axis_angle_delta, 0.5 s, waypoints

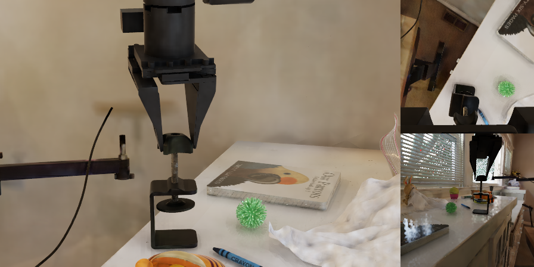R 393 91 128, -2 21 -98, 97 24 4, 35. Camera 421 -465 253, 0 98 -21, 100 0 0

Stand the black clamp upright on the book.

position: -0.2 0.4 0.2; rotation: 0.74 0.20 0.64 2.0; gripper: 3.5
